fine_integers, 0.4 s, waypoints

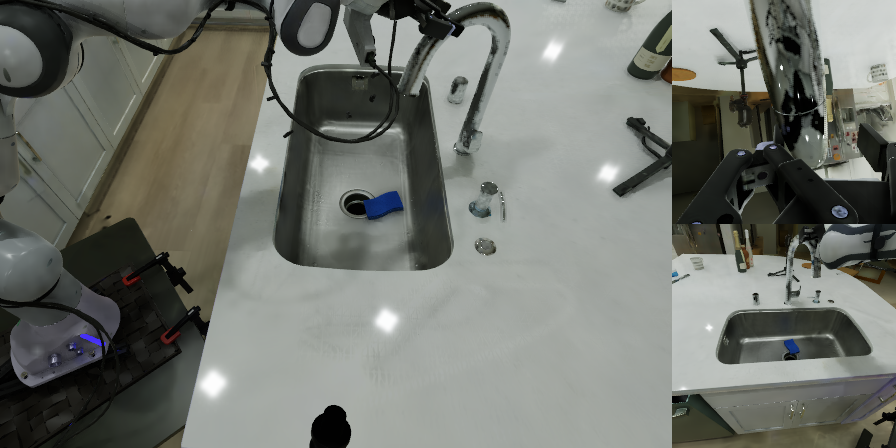R 858 -157 367, 83 -34 -44, 42 90 10, 63. Camera 242 -605 744, 36 46 -81, 79 -61 0
85767,-15680,36738,5050,19719,-1736,6296

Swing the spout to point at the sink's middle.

88295,-11671,36326,6271,19334,-1781,6236
